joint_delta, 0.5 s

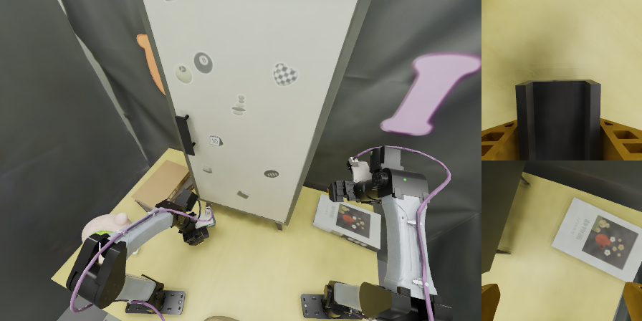R joints -12 77 98 -83 -6 -12, 273 -351 319, 48 1 -88, 2 -100 0, 93. L joints -20 82 48 -45 13 45, 233 186 70, 9 -27 -96, -92 -39 2, 50. Camera -111 -5 889, 68 2 -73, 2 -100 -1

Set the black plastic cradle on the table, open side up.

L383511495535531548490
